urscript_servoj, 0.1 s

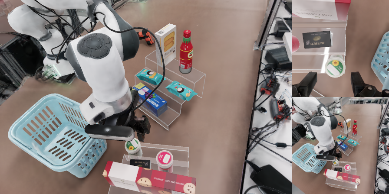R joints -18 37 -14 -84 9 120 42, 627 -341 160, 0 0 -100, -97 -26 0, 64. Camera 883 -598 734, -36 57 -74, 90 41 -12
servoj([-0.3126, 0.6380, -0.2409, -1.4710, 0.1627, 2.0956, 0.7291])
rq_move(0)

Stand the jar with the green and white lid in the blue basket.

servoj([-0.3142, 0.6445, -0.2399, -1.4659, 0.1656, 2.0964, 0.7298])
